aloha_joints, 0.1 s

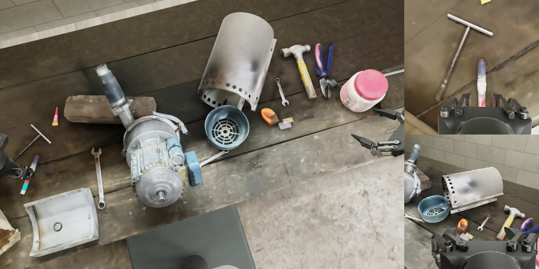R joints 55 -41 -65 96 37 -26 -79, 304 -564 262, 71 40 -59, 51 -86 4, 89. L joints 121 73 -22 -82 -120 23 23, 491 393 30, 4 6 -100, -54 -84 -7, 39. Camera 186 -95 1073, 25 -7 -97, -29 -96 0
[2.110, 1.265, -0.386, -1.438, -2.086, 0.404, 0.409, 0.44, 0.962, -0.716, -1.137, 1.672, 0.639, -0.447, -1.379, 1.00]

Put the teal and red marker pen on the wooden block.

[2.126, 1.266, -0.392, -1.432, -2.088, 0.398, 0.402, 0.43, 0.962, -0.716, -1.137, 1.672, 0.639, -0.447, -1.379, 1.00]
